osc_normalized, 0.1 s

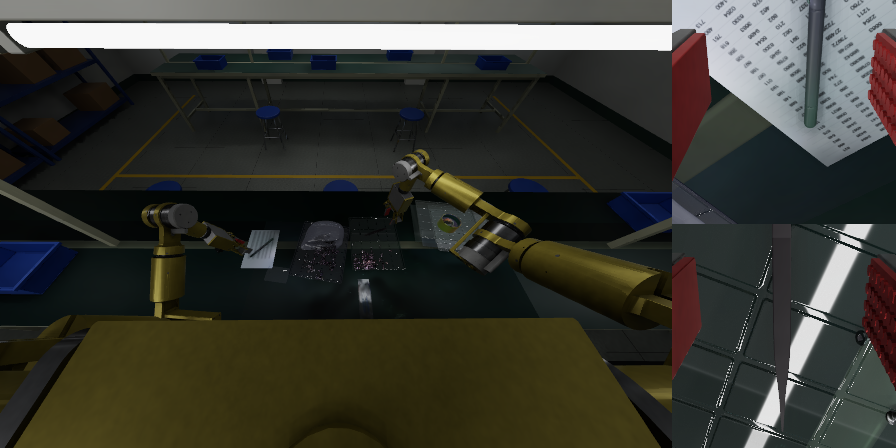R 594 -261 113, 6 3 -100, -93 -36 -7, 48. L 442 389 117, 23 -21 -95, 67 74 0, 48. Base. Camera 63 1 839, 57 -1 -83, -1 -100 0

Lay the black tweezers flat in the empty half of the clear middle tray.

done
